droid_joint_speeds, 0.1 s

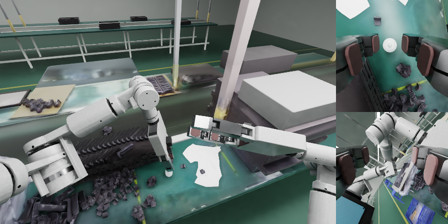R joints 116 -84 -68 -94 98 99 0, 419 -75 451, 18 98 10, 51 -1 -86, 101. L joints -146 -103 149 -70 -49 95 21, 533 -14 99, 0 -26 -97, -100 -1 0, 59. Torso joints 332. Base. Camera 58 1 789, 79 0 -61, 1 -100 1

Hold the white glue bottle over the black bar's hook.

[0.00, 0.00, 0.00, 0.00, 0.00, 0.00, 0.00, 0.00, 0.08, 0.02, 0.04, 0.02, 0.05, -0.08, 0.03, 0.41, 0.000, 0.000, 0.000, 0.00]
